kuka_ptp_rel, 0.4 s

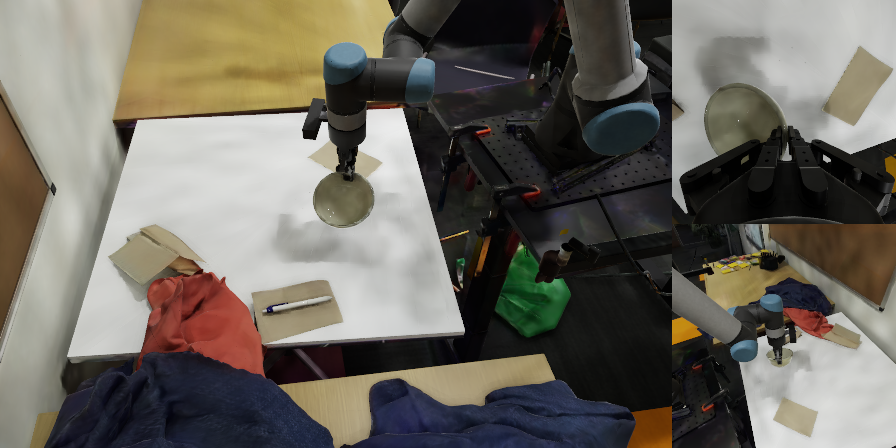R joints -203 -63 125 -149 -98 6, 472 -88 141, -8 -11 -99, -48 -87 14, 8. Camera 758 761 912, -20 -66 -72, -96 29 0

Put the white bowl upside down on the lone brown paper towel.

PTP_REL {A1 0.22, A2 -0.06, A3 -0.10, A4 0.08, A5 -0.57, A6 0.43}
GRIP(0.0)
